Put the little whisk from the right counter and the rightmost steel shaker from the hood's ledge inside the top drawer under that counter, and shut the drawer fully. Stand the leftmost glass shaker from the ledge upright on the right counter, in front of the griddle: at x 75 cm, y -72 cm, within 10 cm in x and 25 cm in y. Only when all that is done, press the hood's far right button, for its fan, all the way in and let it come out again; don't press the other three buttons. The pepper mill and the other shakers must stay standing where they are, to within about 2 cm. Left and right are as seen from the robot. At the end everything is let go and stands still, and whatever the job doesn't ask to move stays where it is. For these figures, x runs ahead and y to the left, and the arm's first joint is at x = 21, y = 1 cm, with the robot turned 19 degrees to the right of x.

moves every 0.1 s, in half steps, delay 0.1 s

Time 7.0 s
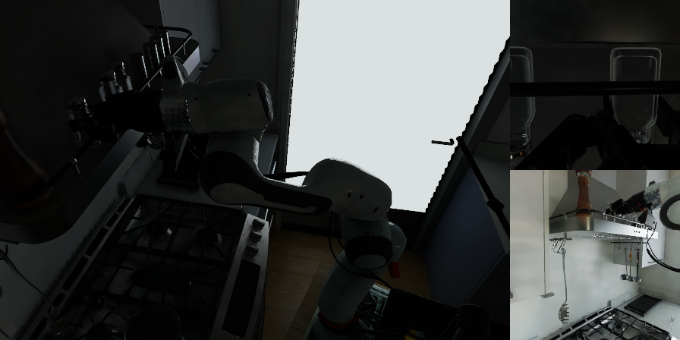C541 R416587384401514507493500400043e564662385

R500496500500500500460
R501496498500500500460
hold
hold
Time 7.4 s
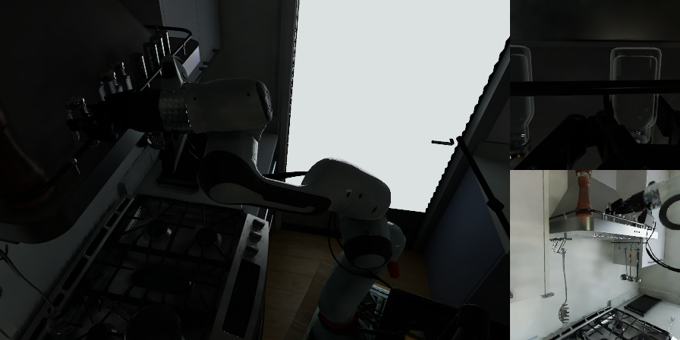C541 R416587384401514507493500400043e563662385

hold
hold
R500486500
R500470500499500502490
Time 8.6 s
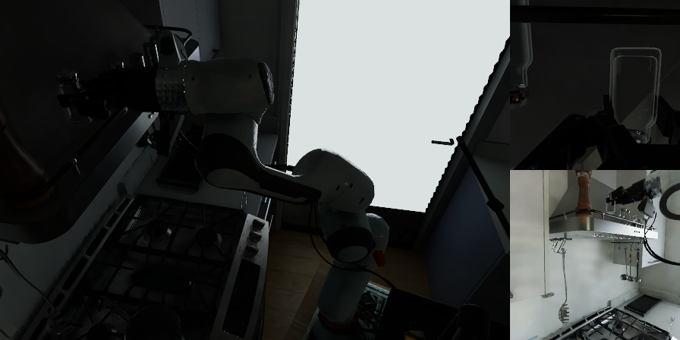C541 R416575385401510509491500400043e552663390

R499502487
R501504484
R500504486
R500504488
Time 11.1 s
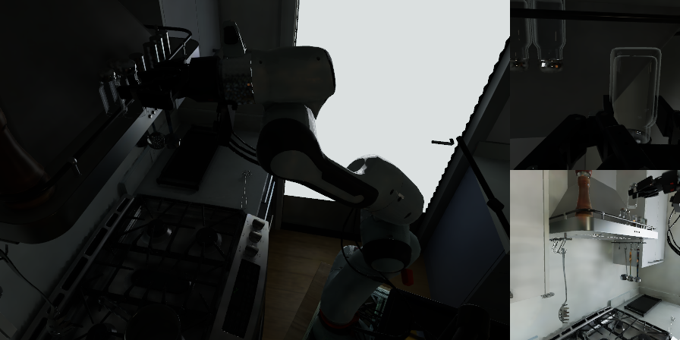C541 R445572388401510506494501400043e577663383

R559586674496506500490
R538584674497504501490
R532578668
R533570664498502503490
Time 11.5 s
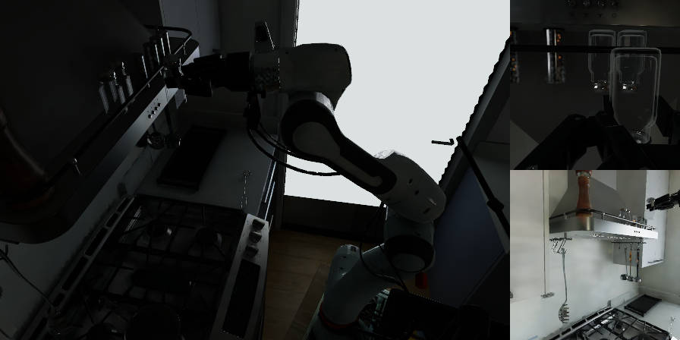C541 R455582416401512510490501401043e592666385

R538562660
R540558656498502503490
R540554656
R540550656498502506490
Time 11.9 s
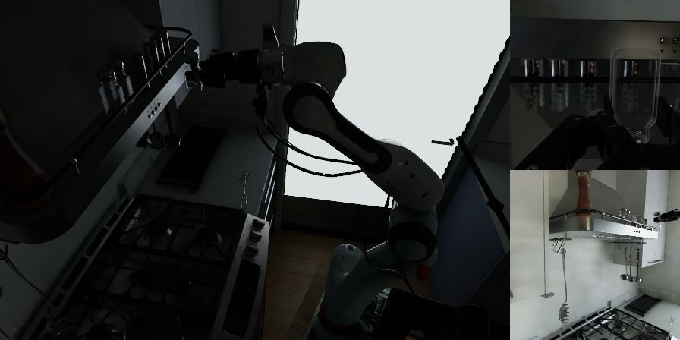C541 R460593444402514513487501401043e596667391

R537548657
R536546659498502506490
R535546660
R532546661500502504490
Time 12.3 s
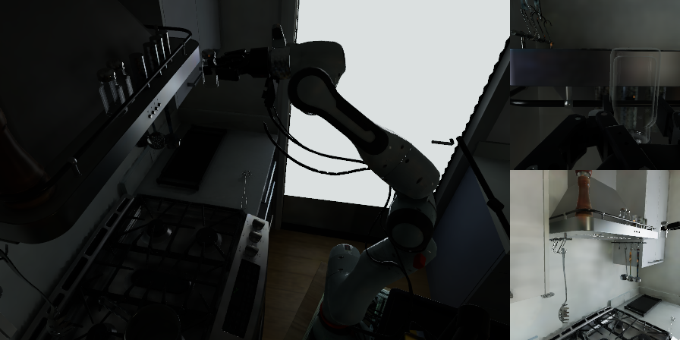C541 R466602470402513515485500401043e598667398

R528548660
R526548659499502502490
R524548658
R524550658501504503490
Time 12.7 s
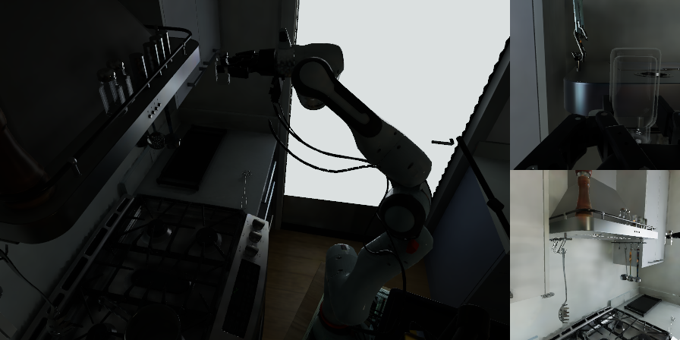C541 R472613496402514516484500401043e598668407

R523554657
R522560654501504503490
R521568652501504503490
R522572647501506503490
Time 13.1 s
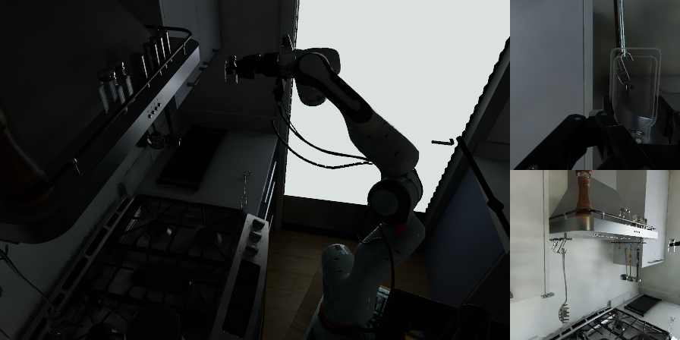C541 R476627521403514518482500402043e594669417

R522578643502506504490
R523584638502504504490
R523592634500504504490
R523596631498504506490
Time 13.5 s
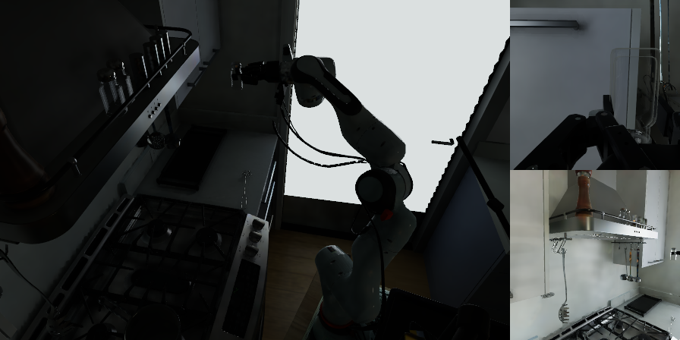C541 R479644543404516521479501402043e591672428

R523604624499502509490
R523612624501504510490
R522622621501504510490
R520628620501504510490
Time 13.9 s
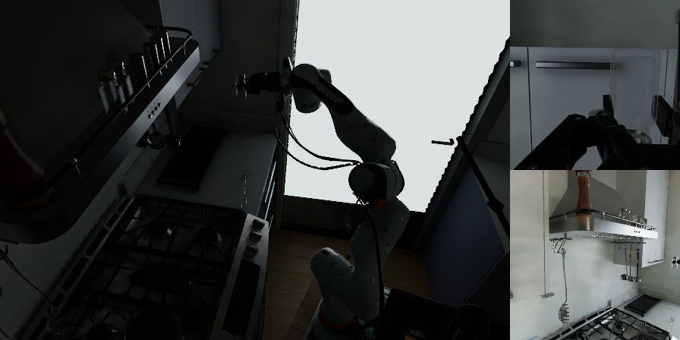C541 R482664561404517523476501403043e590679439

R517634613498504511490
R517636611500504512490
R516640605500504512490
R515642602501506510490
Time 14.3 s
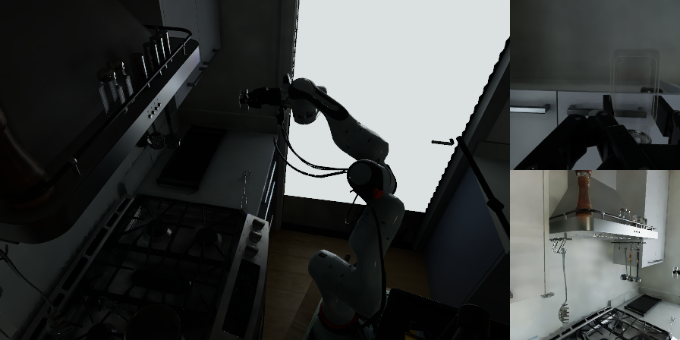C541 R484688575405518524475501403043e591689451

R513646599501506510490
R512648596501508510490
R511650593501508510490
R513652591501508510490
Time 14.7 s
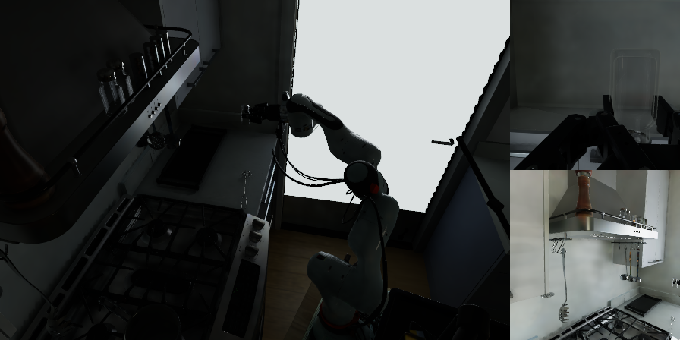C541 R484714587405517526474501403043e592703461

R512654589499508509490
R513656587499510509490
R513660580500510507490
R513662575502510508490
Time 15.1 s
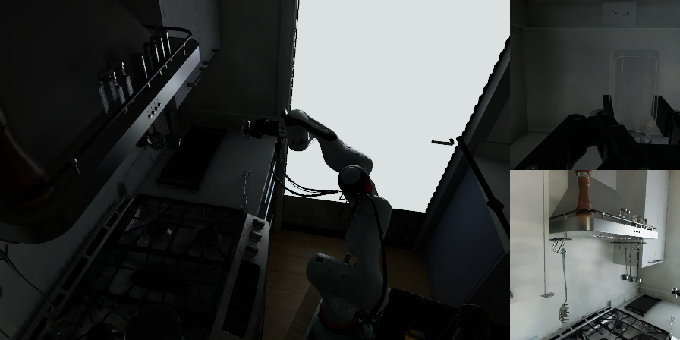C541 R485740596405518527473500404043e590718469

R514658564502508508490
R515654555502508508490
R513632542500508507490
R514610533500506507490
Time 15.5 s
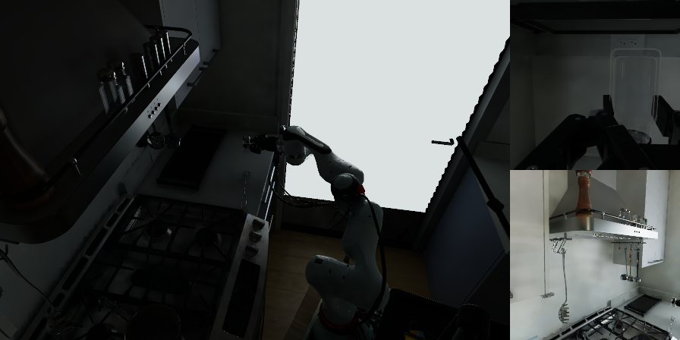C541 R485767601406517528472501404043e586734474

R516574527500506507490
R515548524500504507490
R516526522501504506490
R515516521501504506490e479514503
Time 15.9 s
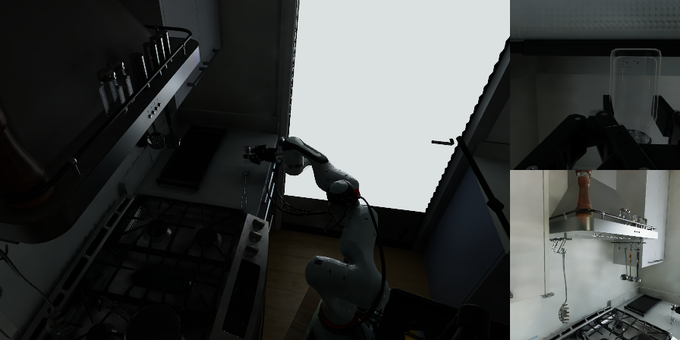C541 R485782602406516529471500404043e583744475

R514508519501504506490e481506504
R512504518498504506490
R512498518
R512494518
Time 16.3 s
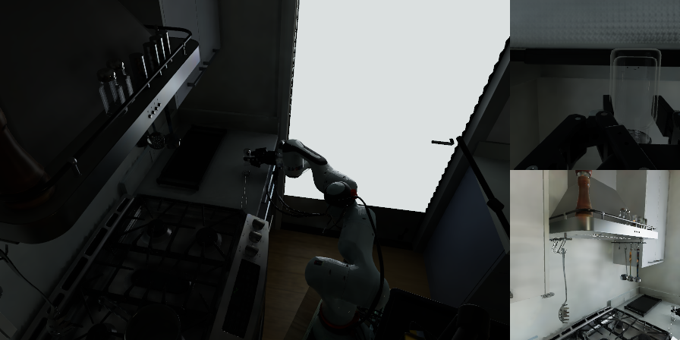C541 R485787603406516529470501405043e581746475

R514492516
R514494516498502506490
R515498514498502506490
R514500516498504506490
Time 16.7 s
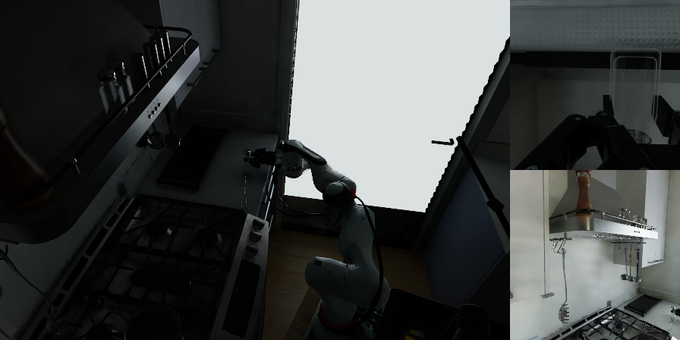C541 R485788603406517529471501404043e580746475

R514502516498504506490e484498502
R514504516498504506490e484498502
R515504514
R515504514
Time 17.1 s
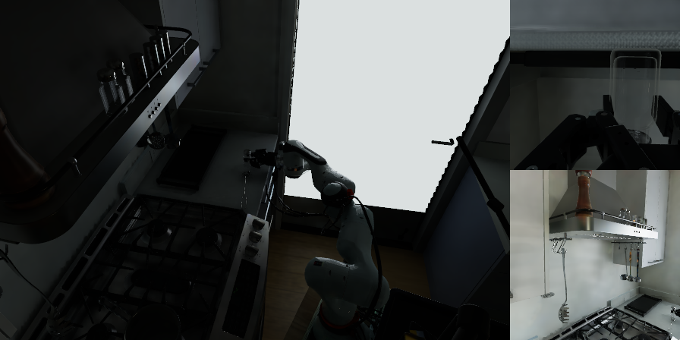C541 R485788603405514529471500404043e579746475

R514504511498504499539
R514504511498504499539
R514504511498504499539
R514498511499504502531
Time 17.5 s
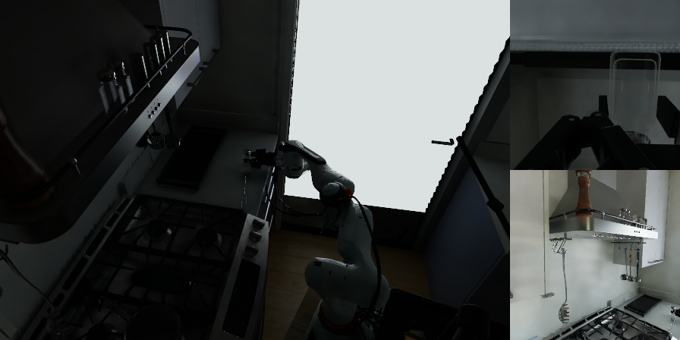C541 R485789603405514529471500404055e579746475

R514492511499504502521
R509488508499502502512
R504492505
R500494500
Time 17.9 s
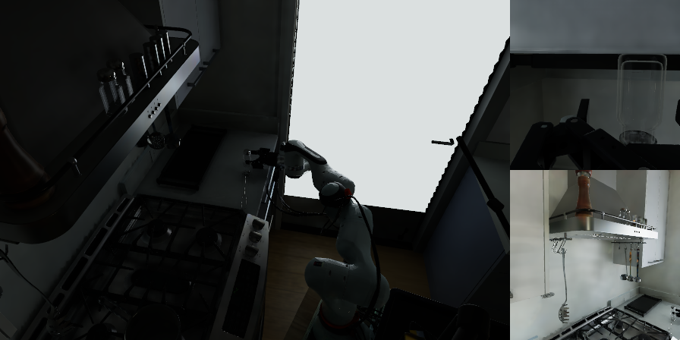C541 R487789605406514531469500405082e578746475

hold
R498502496
R499504497
hold
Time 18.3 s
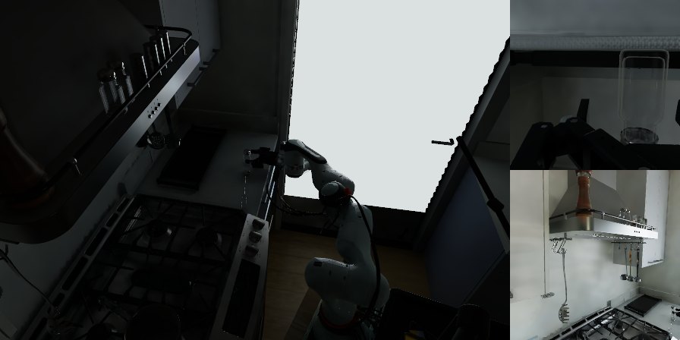C541 R486788605406514531469500405082e578746475

hold
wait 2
R533494490
R565490480
R594488465492502502500
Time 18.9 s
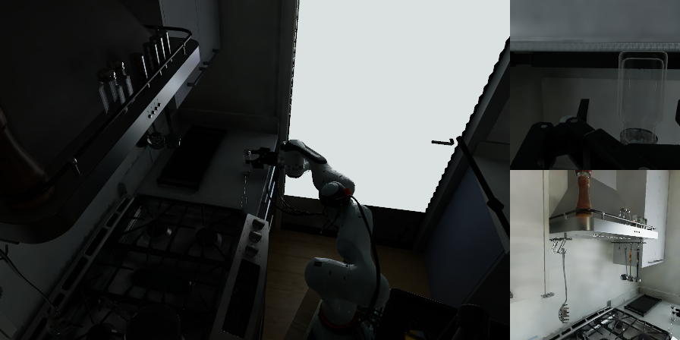C541 R488788605406514531469500405082e580745475

R612484448484502502500
R609488430465506503500
R597494415447508504500
R585504405431512503500
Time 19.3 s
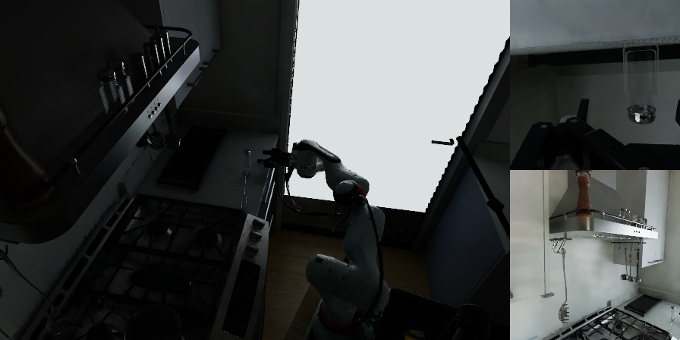C541 R504787603407514533466489407082e592740472

R577512402425514502500
R569522400422514500500
R567528400420514499500
R557536404423516498462
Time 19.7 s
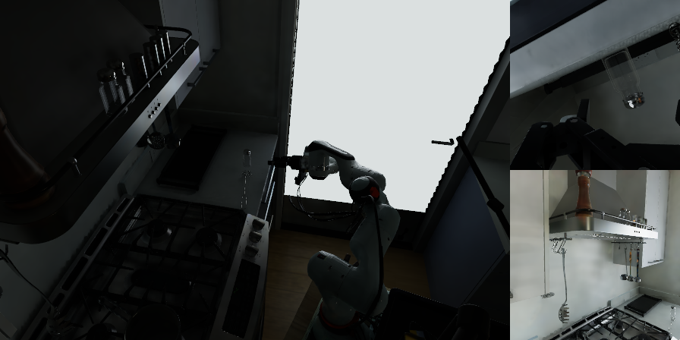C541 R517787593408520533462455419082e605729466

R551542407423516498462
R537548410427514498465e524432463
R529552414429514499475e518444469
R518558416432512502486
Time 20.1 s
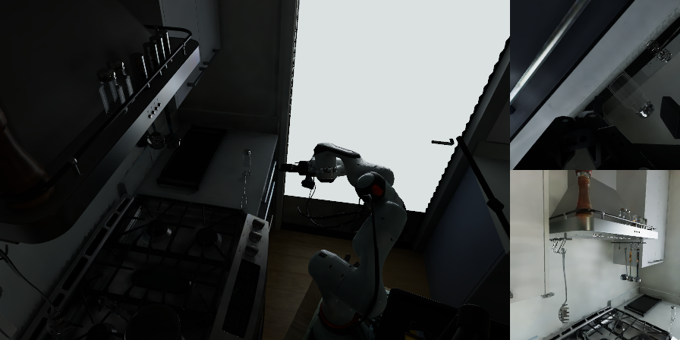C541 R526793584410530531458428445053e609720462

R514566419434512503500
R506570421434512503500
R500572422434512503500
R489570429438510503500
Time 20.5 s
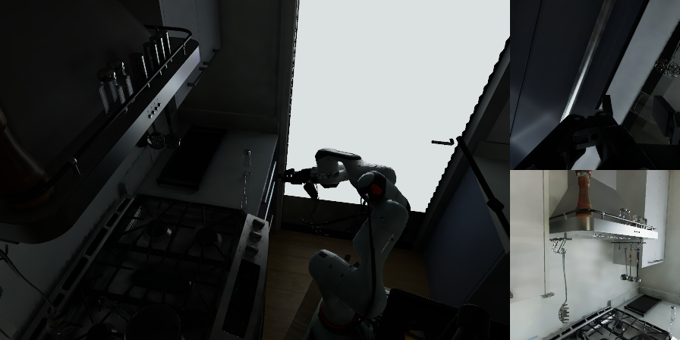C541 R529803575411537527457413476044e609717460

R478568438446508503500
R462560452456506502500
R450552463466504502500
R440542475478502500500
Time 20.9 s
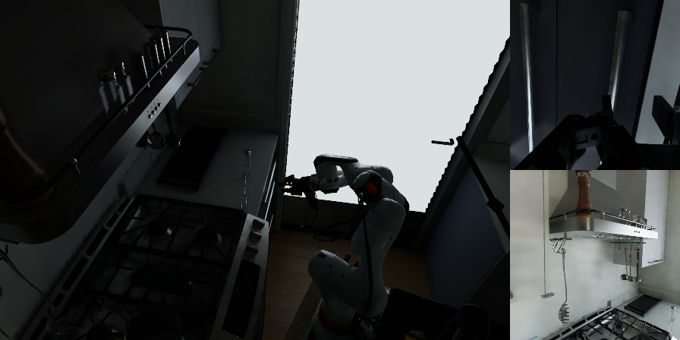C541 R528813569411541521458409502044e607717461

R435538487487500501500
R433536497493500500500
R433538504
R431542511e485550524
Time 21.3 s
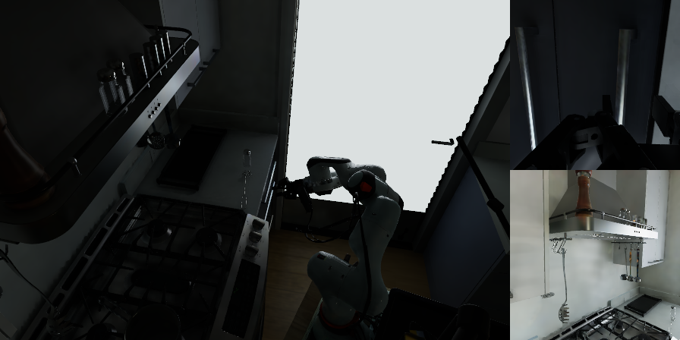C541 R521817567411543518458410508044e603718464

R432542513e484554525
R447534511
R463524509
R478514508
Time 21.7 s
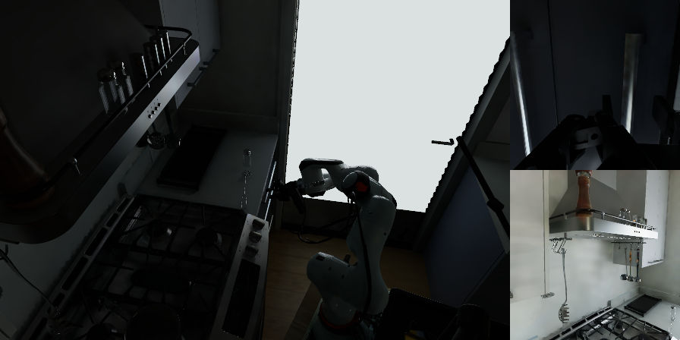C541 R513821568412543517458410509044e600721467

R487508506
R486506503
R486508500
R487506499
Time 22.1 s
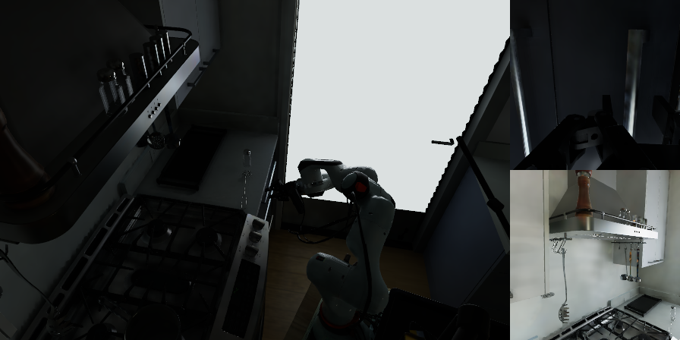C541 R513822569412543518458410509044e599723467

R491504499
hold
hold
hold
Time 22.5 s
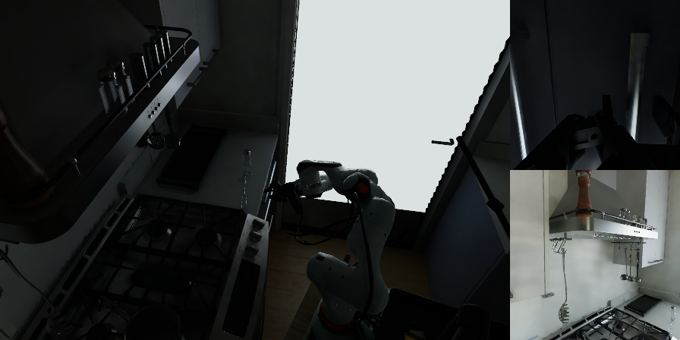C541 R511823569411542518459409509044e600725467

hold
hold
R497500498
hold
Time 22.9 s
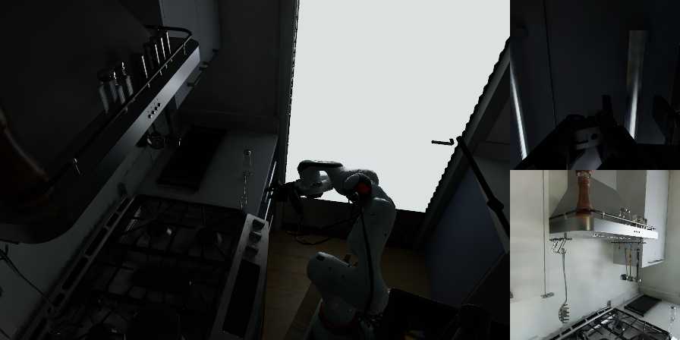C541 R511822569411542519459409509044e601726467

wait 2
R499502497501500498460
R499502497501500498460
R499502497501500498460
R499502497501500498469
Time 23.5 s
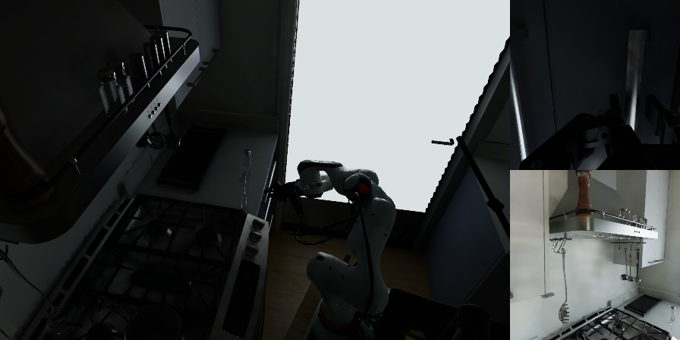C541 R511822569411542519459409509026e601726467

R499502497501500498480
R499500497500500500487
R499500497500500500487
R499500497500500500487
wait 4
R530500491
R560500484
R599500476
R637500469
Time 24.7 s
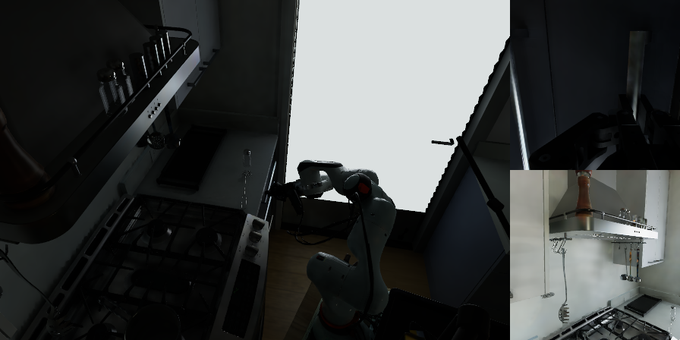C541 R512822569411542519459409509013e602725467

R667500462
R684500459
R686500458
R679500458e577476440
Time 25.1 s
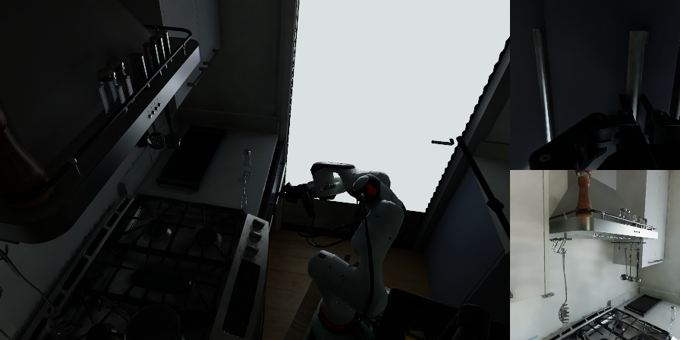C541 R529822565410540518461408509013e610724462

R670500462e570482443
R660500462
R653500465
R648500467
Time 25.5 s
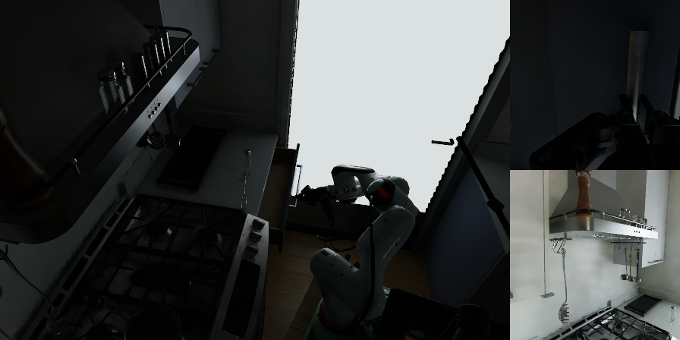C541 R551822561410540519461409509013e619722455

R632498468
R618498471
R585498479
R552498486e515498484
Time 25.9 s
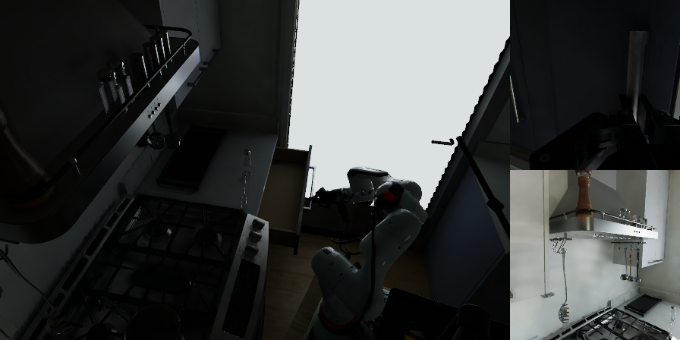C541 R568823557411541520460409509013e624722450

R528498490
R513498494
R508498495499498497531
R508498495498498499531
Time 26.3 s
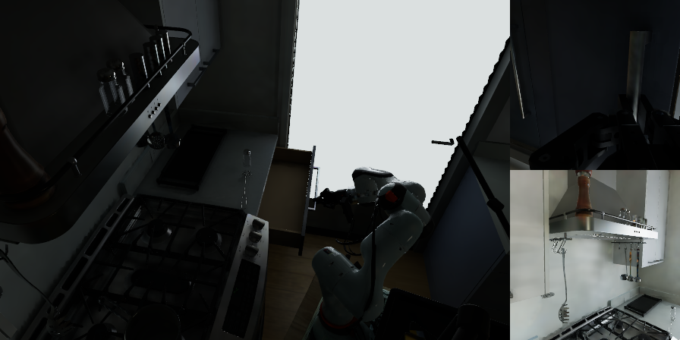C541 R572823556411542520459409509014e626722448

R508498495498498499530
R507496497497500501521
R506494499499500502511
R504494498
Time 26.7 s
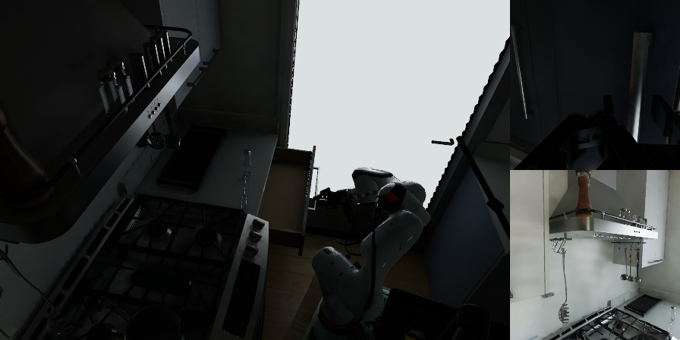C541 R573823556412543519458410509043e626722448

R501494498
R498496499
hold
hold
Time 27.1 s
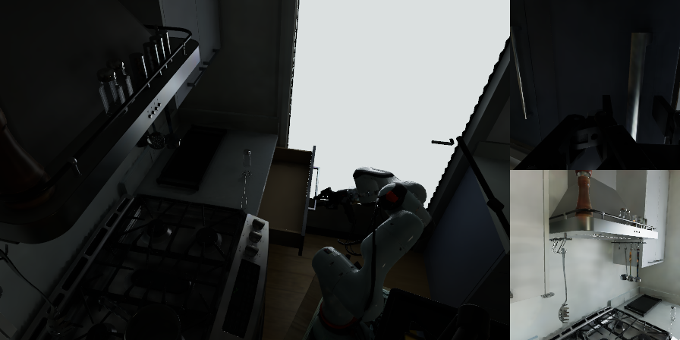C541 R574823555411542519459409509044e626721448

hold
R527484496
R555470488
R565436485498498492500
R564406482497498482500
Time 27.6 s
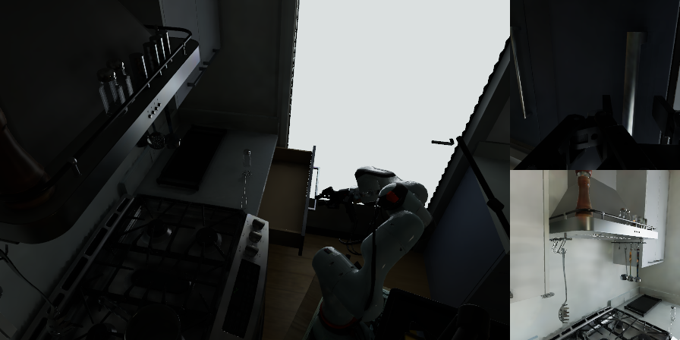C541 R577820555411542519459409509044e626720447

R532370483496496469500
R497344482495494456500e439340451
R449340476492490445500e404322453
R420350472491490437500
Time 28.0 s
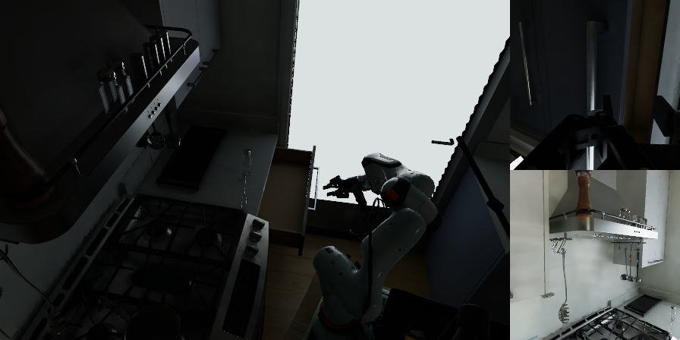C541 R583801556416552517449414508044e623706442

R389388474491492432500
R367424478492494431500
R351462485494496435500
R343488492496496440500
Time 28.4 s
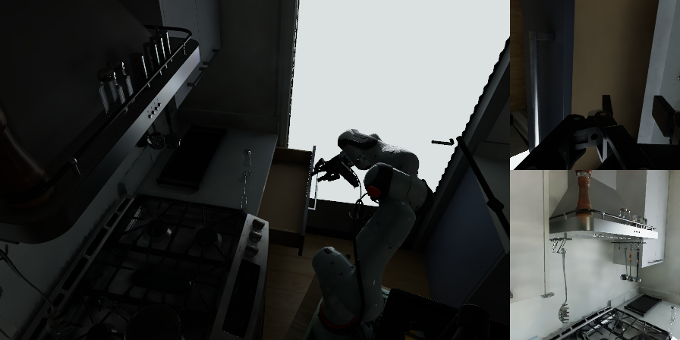C541 R562779555437577508423436508044e603685439

R345500498498496444500e393462512
R349506505499496447500e407484523
R352506512499496450500
R348502519500496452500
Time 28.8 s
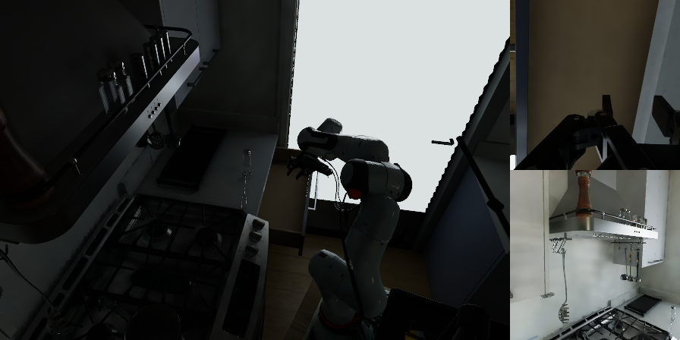C541 R535778553461592503408461506044e586679441

R345496526500496455500
R340492528498496456500
R342506531497496460500
R345524538497496465500e405594596
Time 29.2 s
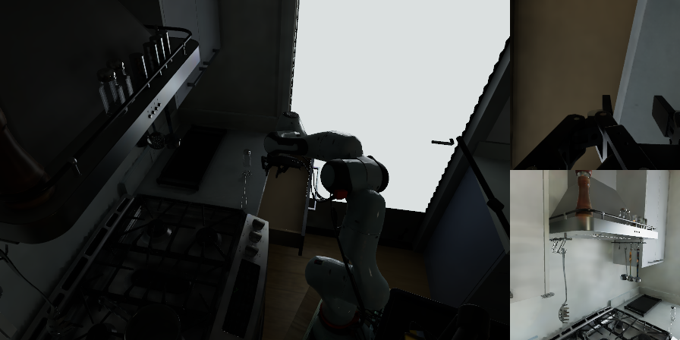C541 R514776553483599502402483504044e573680446

R366556542495496475500e417606599
R386582543494498484500
R415600543493498493500
R434604540495498497500
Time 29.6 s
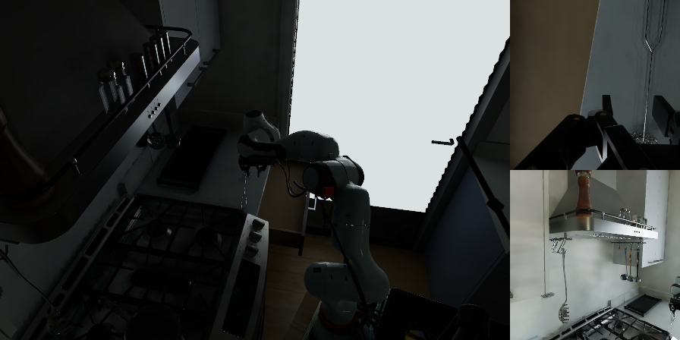C541 R495780555500600502400499502044e561689455

R455578533
R472548525
R481522519
R486508515
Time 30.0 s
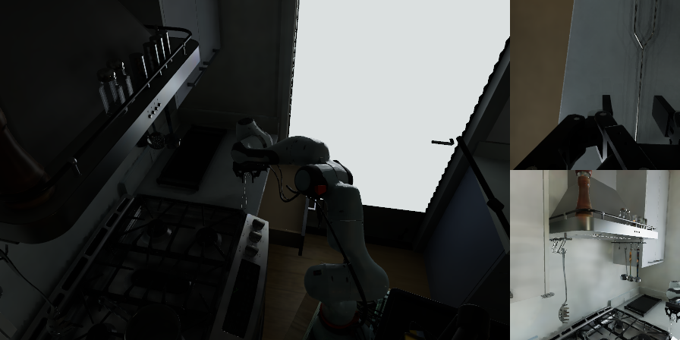C541 R490790558501600500400501502044e556698461

R486506510
R486510507
R487512506
R490512505
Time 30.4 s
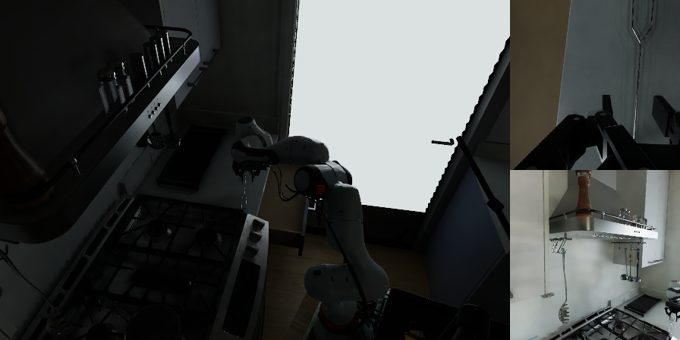C541 R489790559501600500400501503044e556699462

R495508504
R500504504
hold
R503496499
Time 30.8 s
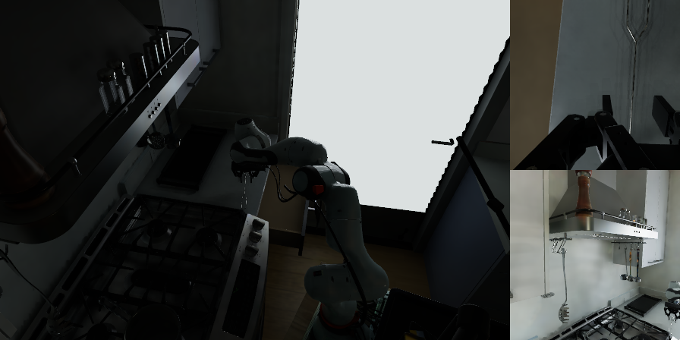C541 R487792559500600500400500502044e555701463

R501496498
R502496497
R500498496
R500498496
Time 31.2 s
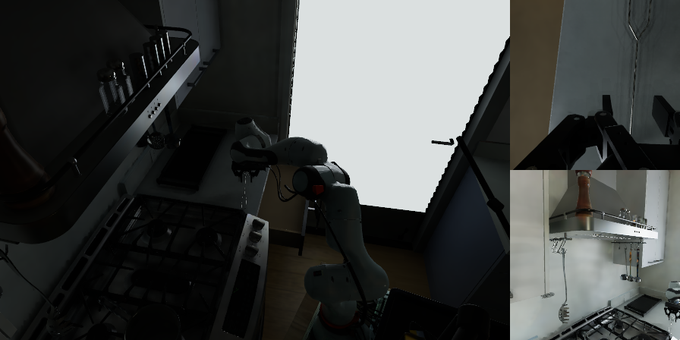C541 R488791560500600500400500501044e555701463

R500498496
R500498496
R500498496
R502498497
R500498496
R500498496
R500498496
R502498497
R502498497
R499510497
R497522498
R495534497500502500500
R492542502
R488550507
R487554513503506502500
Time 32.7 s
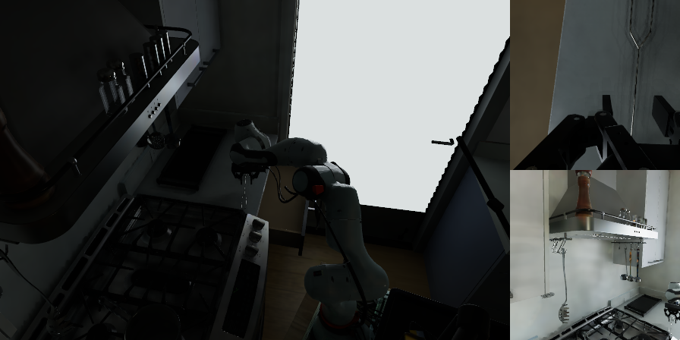C541 R488794558501600498400501500044e555701463

R487546516503506502500
R490534515503506502500
R492524516503506502460
R493516519506506502460
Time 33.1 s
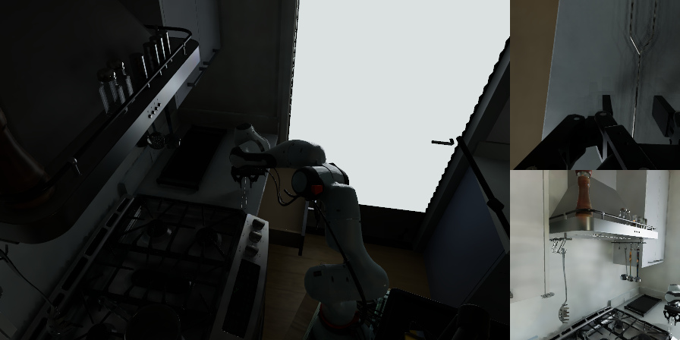C541 R487798557501600497400501500043e554703464

R493514519506506502460
R493514519506506502469
R494514513503504502480
R496512509502504501490
